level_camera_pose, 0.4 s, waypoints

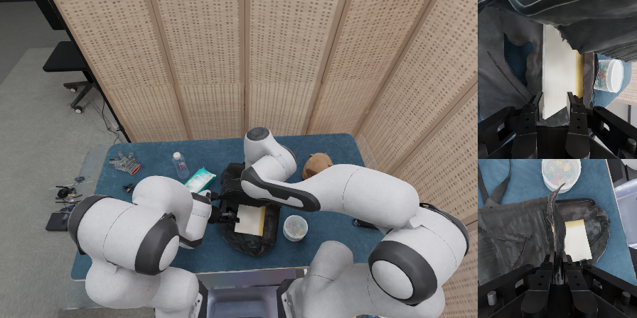R 63 900 460, 5 100 -8, -31 -6 -95, 7. L -42 1060 403, 70 71 6, 72 -69 -9, 32. Camera 1145, -1 82 57, 100 2 0
R516725365505600492469494405007 L490765351570571506572431491032

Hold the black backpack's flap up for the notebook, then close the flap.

R516725365505600492469494405000 L489765350570571504571431485022
